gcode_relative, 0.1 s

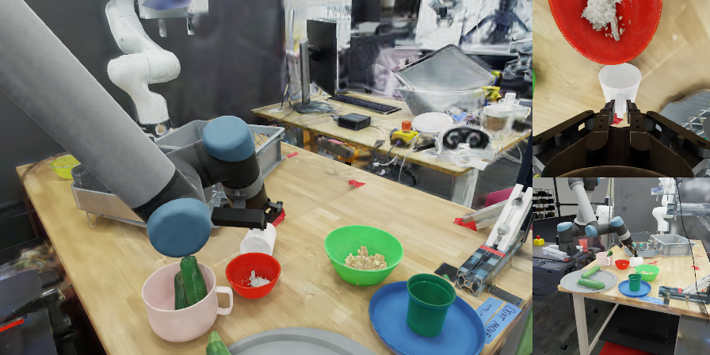R 578 11 91, 38 33 -86, -64 77 1, 19. Camera 180 -547 521, 55 72 -42, 77 -63 -5

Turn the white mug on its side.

G91 G1 X0.7 Y0.4 Z0.2 A-2.7 B3.1 C-0.1 S19.0
